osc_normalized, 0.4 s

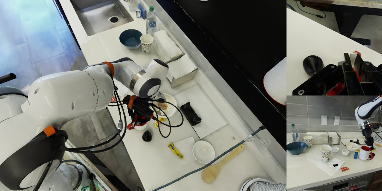R 384 -66 134, -57 -4 -82, -10 100 2, 10. Camera 224 -262 927, 34 29 -89, 65 -76 0

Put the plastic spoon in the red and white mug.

[0.001, 0.001, 0.001, 0.002, 0.005, 0.009, 0.34]
